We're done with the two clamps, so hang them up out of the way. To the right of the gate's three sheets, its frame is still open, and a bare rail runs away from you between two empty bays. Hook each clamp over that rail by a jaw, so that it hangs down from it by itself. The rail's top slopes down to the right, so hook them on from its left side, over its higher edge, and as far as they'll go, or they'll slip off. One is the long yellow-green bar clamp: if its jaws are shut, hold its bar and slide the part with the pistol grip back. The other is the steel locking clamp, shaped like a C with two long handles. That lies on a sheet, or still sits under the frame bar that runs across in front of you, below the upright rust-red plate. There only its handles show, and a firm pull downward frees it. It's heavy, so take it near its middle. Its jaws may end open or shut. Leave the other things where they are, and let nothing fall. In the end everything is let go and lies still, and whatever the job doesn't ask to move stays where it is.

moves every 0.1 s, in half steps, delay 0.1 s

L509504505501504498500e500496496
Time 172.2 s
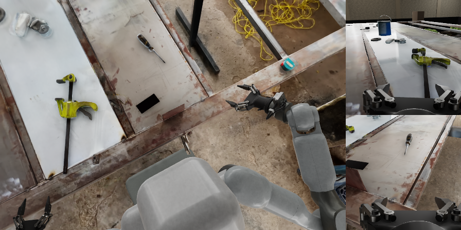C574 R564742346436558551562500578090e629708218 L367743239490528595599500511089e451759146

L536514521501512489500e501488485
L573530538503524477500e500474470
L608540547505534464500e500462457
L635550543507540452500e498450447
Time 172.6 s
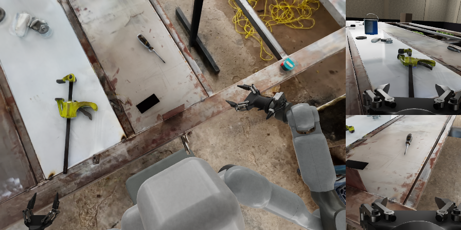C574 R564742346436558551562500578090e629708218 L381747246509524597599485495089e452754141

L654552533506542440500e498440443
L663548517505538430500e495432441
L662540501503534425500e495426441
L651534486500528419500e492422446
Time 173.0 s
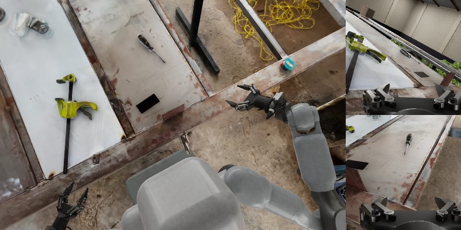C574 R564742346436558551562500578090e629708218 L414754251543505590576444467089e451742130

L633526474496520417500e489422452
L610522467491512421500e490426459
L587518467490504429500e490432468
L566516469490500441500e489442474
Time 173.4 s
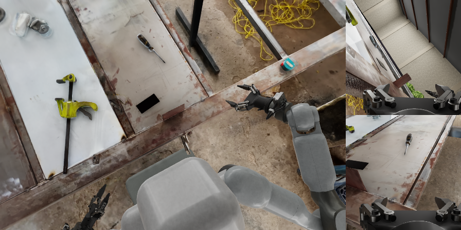C574 R564742346436558551562500578090e629708218 L437757245547481586531412464089e449728122

L547516475492500455500e490458484
L527512483493500474500e493476492
L511506492497500489500e497488496
hold
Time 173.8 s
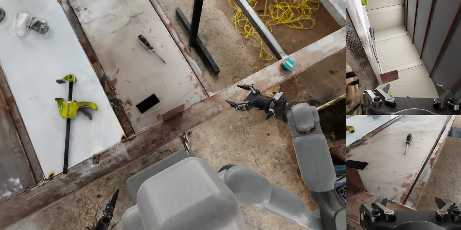C574 R564742346436558551562500578090e629708218 L443759242542475587511406468089e448722119

hold
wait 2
L501506503e499504502
L506524514501500503500e498520508
L516548531500498504500e497544519
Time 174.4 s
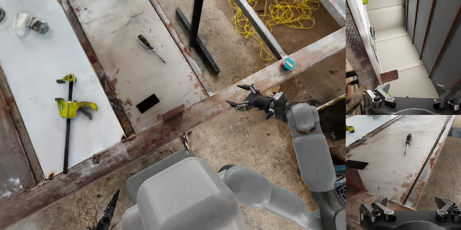C574 R564742346436558551562500578090e629708218 L444761243542475587512406468089e447725120

L529568549502498505500e495566531
L543584565503500506500e492584545
L556594583504504509500e486596561
L573598599505506512500e482602574
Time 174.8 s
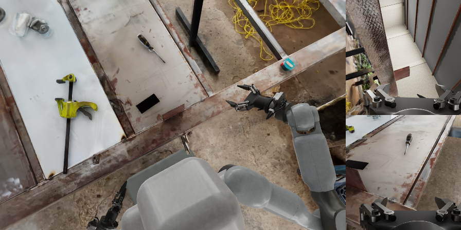C574 R564742346436558551562500578090e629708218 L452777255544476587518408466089e445739129

L588594609506510514500e474602588
L604590613509516518500e468598601
L608584613510518523500e462592611
L610578609511520526500e459578618
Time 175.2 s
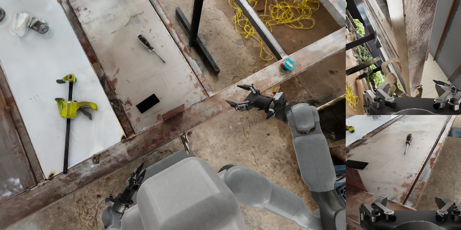C574 R564742346436558551562500578090e629708218 L472796278555479581527413459089e439757148

L609570598512524529500e457564622
L600564586513524532500e456550619
L584556573513522532500e458536611
L567550557511520531500e463522598
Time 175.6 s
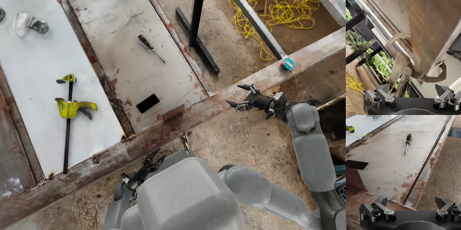C574 R564742346436558551562500578090e629708218 L492809295571486569538425446089e431768170

L548542546511516526500e468514583
L533532533509512521500e476508564
L518522518507508513500e485504537
L508508506503502504500e494502515
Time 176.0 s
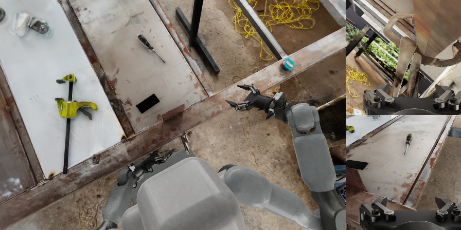C574 R564742346436558551562500578090e629708218 L499816302578493562543435437089e425771183

L504502500
hold
hold
hold
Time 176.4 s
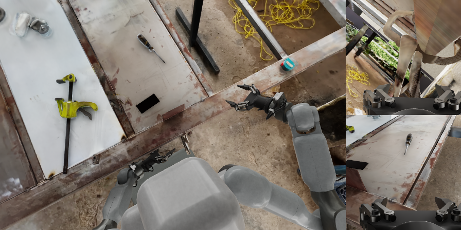C574 R564742346436558551562500578090e629708218 L499816302578493562543435438089e425771185

L507500508504498502500
L512500515505498503500
L518500521506496501500
L518500525508494502500
L518502525507494504500
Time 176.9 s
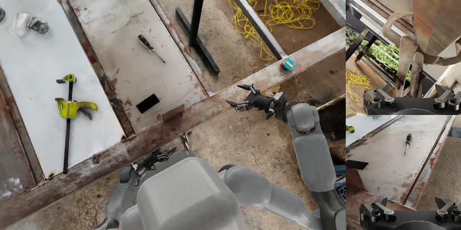C574 R564742346436558551562500578090e629708218 L502816306576491564547439436089e428772187

L518502525507496504500
L518500525506496501500
L519500524504496500500
L518500521504496502500
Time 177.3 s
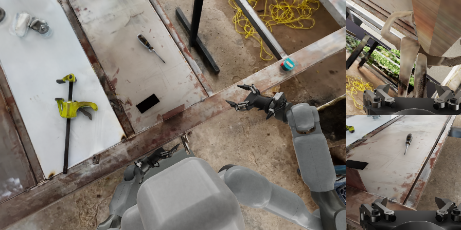C574 R564742346436558551562500578090e629708218 L506816311574490566549442435089e431774190

L517500520505498503500
L514498516
L513500514503498499500
L513498514
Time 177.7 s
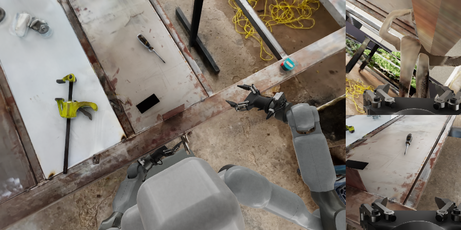C574 R564742346436558551562500578090e629708218 L508816314573488567551445434089e433775192

L514500512e496500516
L511498513e492500516
L511498510
L507500508
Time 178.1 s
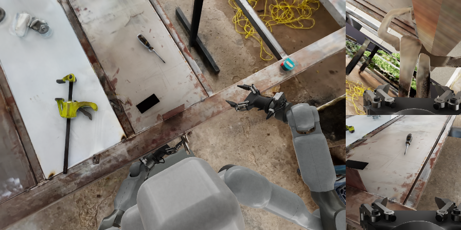C574 R564742346436558551562500578090e629708218 L510816316573488567551445435089e434775195

L508498506
L507500508
L509498509
L509498509
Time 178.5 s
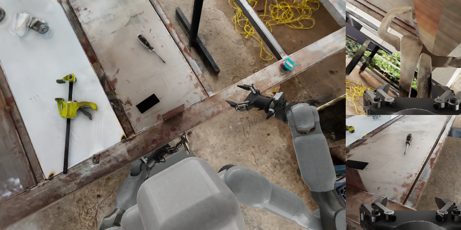C574 R564742346436558551562500578090e629708218 L512816317573488567551444435089e434775196

L509498509e491498513
L509498509e488498514
L508498506
L506502505
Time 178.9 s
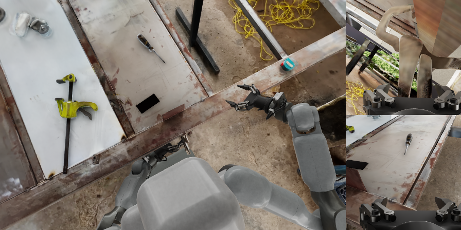C574 R564742346436558551562500578090e629708218 L513815318573488567551444434089e434775198

L507500508
L509496509
L507496508
L504500505502500501460
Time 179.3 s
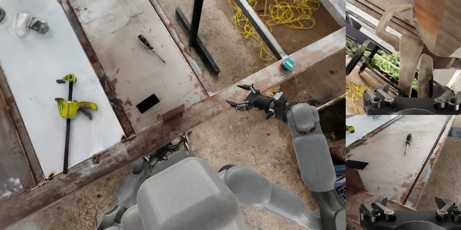C574 R564742346436558551562500578090e629708218 L514815320573488567551444435089e434775199

L504500502501500503460e491498509
L504500502500500500460e490498506
L497498505500500500460
L498498504500500500460
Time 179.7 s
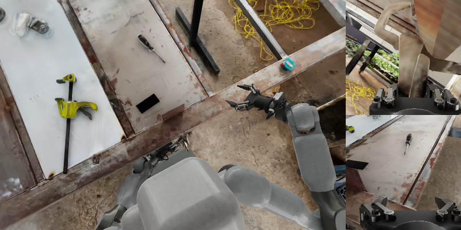C574 R564742346436558551562500578090e629708218 L515816320573489567552445435047e433775200

L502496501500500500460
L502494501502500501460
L502494501503500499460
L502496501
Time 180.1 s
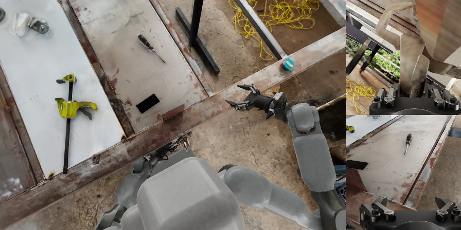C574 R564742346436558551562500578090e629708218 L515816320573489568552445435047e433775200

L500496500
hold
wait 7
L500502500
L500506500
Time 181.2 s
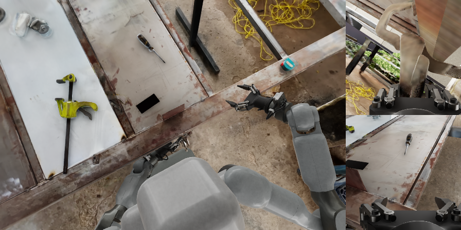C574 R564742346436558551562500578090e629708218 L515816320573488568552445435047e433775200

L500516500
L499526502
L499526502
L498534499494500503490e495498513
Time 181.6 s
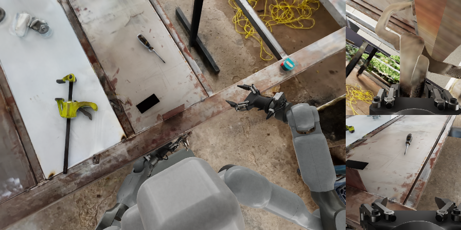C574 R564742346436558551562500578090e629708218 L515817320573486567551446433046e434775202

L496538498494500503490e494498515
L498540495
L497534496
L503510504
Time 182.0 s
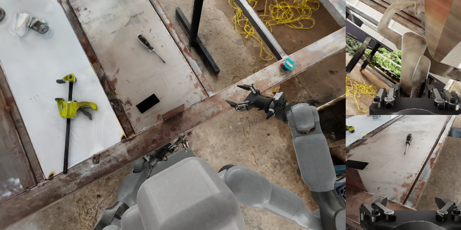C574 R564742346436558551562500578090e629708218 L514824319574490567552445434046e434775204

L504504505
L503506504
L504506502
L504504502e495498513
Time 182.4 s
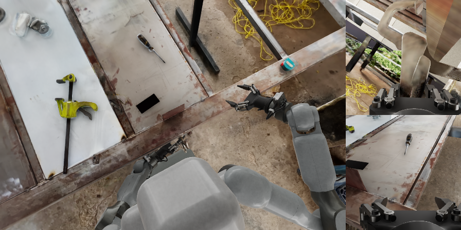C574 R564742346436558551562500578090e629708218 L514826318574490567552445434046e435775205

L504502502e494498512
L503506499
L498508499
L500506500
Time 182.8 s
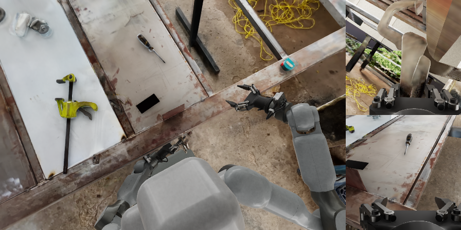C574 R564742346436558551562500578090e629708218 L514828318574489567552445434046e434775206

L504502502
L504502500
L505500498
L505502496
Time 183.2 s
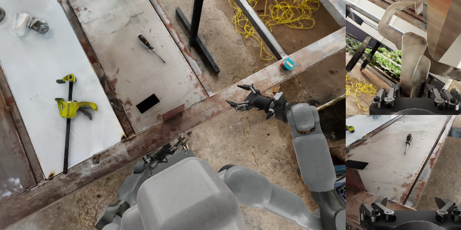C574 R564742346436558551562500578090e629708218 L514829317574489567552445434046e435775206

L506502497
L505502498
L504500500
L505496503
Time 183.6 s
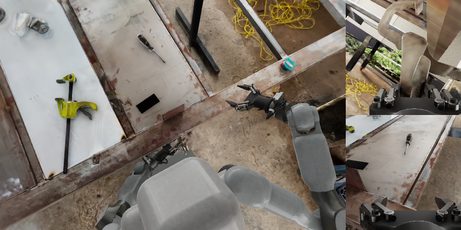C574 R564742346436558551562500578090e629708218 L514830316574490567552445434046e435775206

L505496503
L505496503
L505496503
L504496502
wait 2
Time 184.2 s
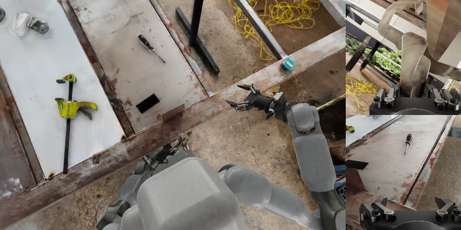C574 R564742346436558551562500578090e629708218 L515830316574489567552445434046e435775206

hold
L495500497e499500497
L481506488497500501490e488498489
L460516473494500503490e470494475
L437528456490502506490e452488462
L422532441488502510490e440480451
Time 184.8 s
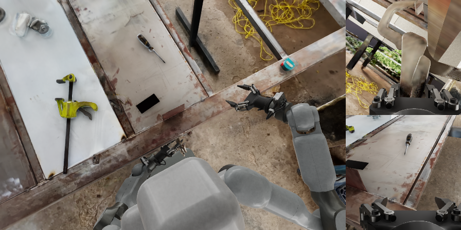C574 R564742346436558551562500578090e629708218 L508833312574493567553444436046e430774201

L412528427486504510490e428472440
L400524414484504510490e421462432
L393520402483504511490e414450426
L391514389479506514490e410436422
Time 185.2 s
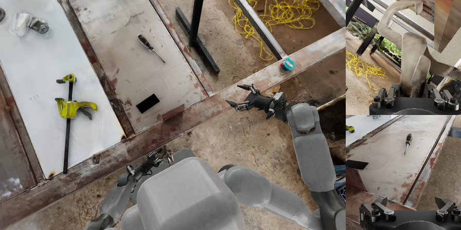C574 R564742346436558551562500578090e629708218 L488838295575506566556441442046e415766188

L391502380476508515490e409420419
L394490375477510513490e410406422
L399476369475510514490e414392426
L407468363472512515490e420378429
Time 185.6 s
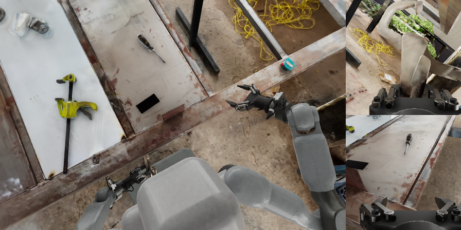C574 R564742346436558551562500578090e629708218 L465838270577525558559437449046e397748173

L417456360471512512490e429366438
L426444365469512511490e437358447
L437438361468512513490e448350457
L448430367468512513490e458346469
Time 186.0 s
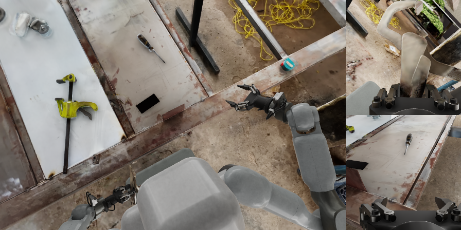C574 R564742346436558551562500578090e629708218 L449828241578544544561433459046e384720162

L459426375468512510490e469348482
L470424381466512509490e481354493
L479424390468512510490e491360500
L486424402470510509490e499368506
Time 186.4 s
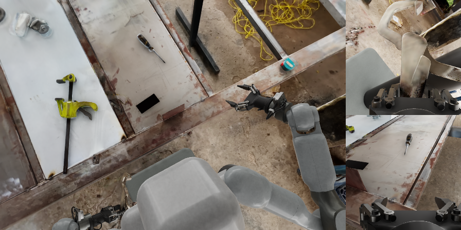C574 R564742346436558551562500578090e629708218 L441813218577558526564429470046e379691160

L492430412471508508490e503382515
L496438421474508507490e508396520
L497446433478508507490e510414519
L499456445482506504490e511430517
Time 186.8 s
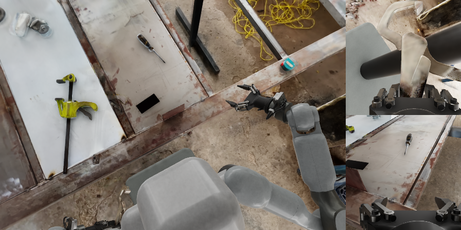C574 R564742346436558551562500578090e629708218 L441800202575565512566428478046e380671162

L499468459485502503490e509450514
L499482472490502502490e506470510
L496492482495502502490e503486506
L494498490
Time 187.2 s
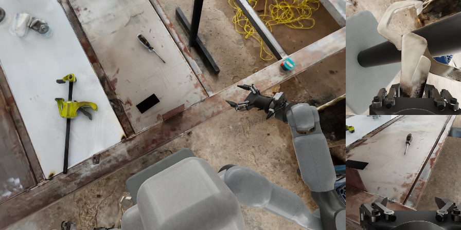C574 R564742346436558551562500578090e629708218 L442796198575566507566427481046e382663164

L493500492
L493502492
L491502491
L491502491
L493500492
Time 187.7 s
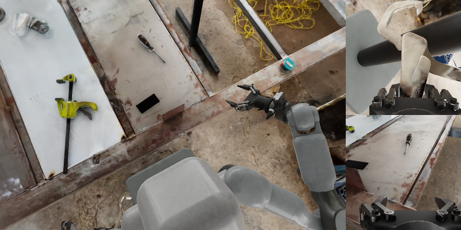C574 R564742346436558551562500578090e629708218 L441796198575566506566427482046e382663164

L496500495
hold
hold
hold
